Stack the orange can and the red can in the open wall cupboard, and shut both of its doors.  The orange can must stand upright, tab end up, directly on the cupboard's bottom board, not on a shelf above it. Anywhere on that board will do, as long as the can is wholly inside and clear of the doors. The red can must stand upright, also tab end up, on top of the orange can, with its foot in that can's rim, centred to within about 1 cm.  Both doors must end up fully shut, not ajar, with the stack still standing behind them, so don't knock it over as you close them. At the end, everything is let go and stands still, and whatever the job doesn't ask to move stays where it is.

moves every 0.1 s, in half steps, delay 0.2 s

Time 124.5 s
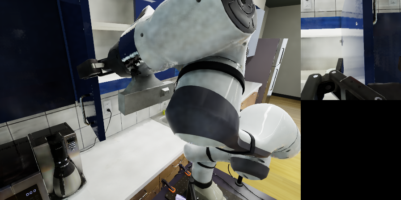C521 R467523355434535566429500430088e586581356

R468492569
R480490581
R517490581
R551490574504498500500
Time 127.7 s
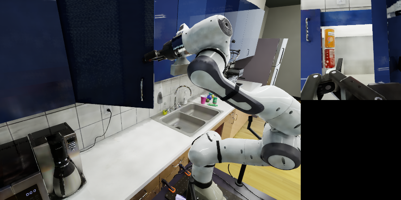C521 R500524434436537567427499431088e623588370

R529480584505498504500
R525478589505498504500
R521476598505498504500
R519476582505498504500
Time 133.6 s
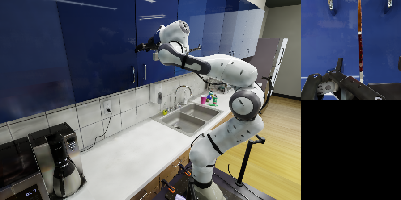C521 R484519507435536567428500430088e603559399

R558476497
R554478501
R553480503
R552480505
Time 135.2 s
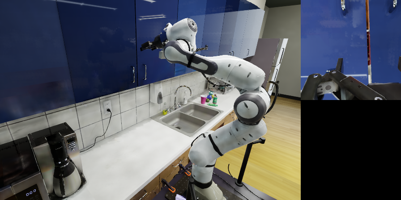C521 R492516506435535568427500431088e606562396

R497492501
R497492501
R497492501
R497494501
R497494501
R497496501
hold
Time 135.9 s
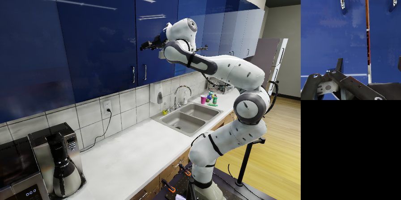C521 R492516506435535568427500431088e606561396

hold
hold
hold
hold
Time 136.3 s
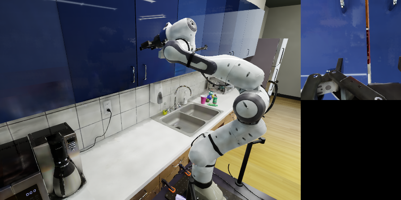C521 R492516506435534568428500431088e606561396

hold
hold
hold
hold
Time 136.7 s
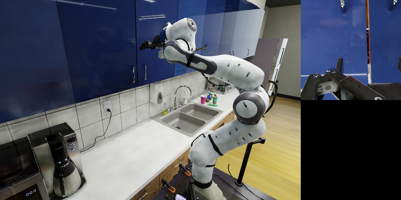C521 R492516506435534568427500431088e605561396

hold
hold
hold
hold
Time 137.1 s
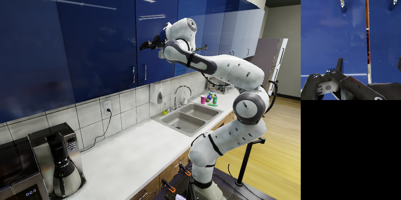C521 R492516506435534568427500431088e605561396

hold
hold
hold
hold
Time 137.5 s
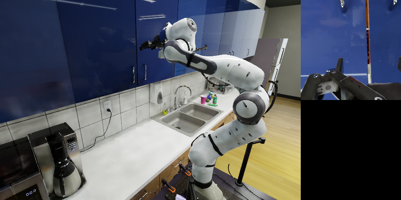C521 R492516506435534568427500431088e605561396

done
